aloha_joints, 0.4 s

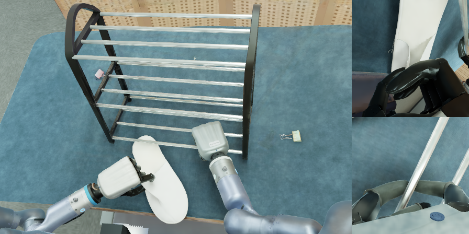R joints 27 -104 19 -93 -66 53 -54, 369 -65 42, 7 32 -94, 90 39 20, 0, tips 10 108 101, 0 115 134, -12 84 85, -29 82 72, -45 83 62. L joints -18 -103 0 -72 126 71 17, 243 64 56, 8 -61 -79, 58 -62 53, 16, tips -6 94 111, 10 114 143, 21 81 96, 34 87 76, 51 86 67. Camera 2 -197 893, 47 22 -85, 16 -97 -17
[-0.322, -1.793, 0.007, -1.261, 2.197, 1.241, 0.302, 0.17, -0.006, 0.094, 0.111, 0.010, 0.114, 0.143, 0.021, 0.081, 0.096, 0.034, 0.087, 0.076, 0.051, 0.086, 0.067, 0.469, -1.824, 0.340, -1.621, -1.158, 0.925, -0.942, 0.00, 0.010, 0.108, 0.101, 0.000, 0.115, 0.134, -0.012, 0.084, 0.085, -0.029, 0.082, 0.072, -0.045, 0.083, 0.062]

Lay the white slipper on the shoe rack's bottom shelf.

[-0.014, -1.910, 0.031, -1.348, 2.168, 1.281, 0.576, 0.00, -0.006, 0.094, 0.111, 0.010, 0.114, 0.143, 0.021, 0.081, 0.096, 0.034, 0.087, 0.076, 0.051, 0.086, 0.067, 0.461, -1.839, 0.327, -1.594, -1.199, 0.938, -0.918, 0.00, 0.010, 0.108, 0.101, 0.000, 0.114, 0.134, -0.012, 0.084, 0.085, -0.029, 0.082, 0.072, -0.045, 0.083, 0.062]
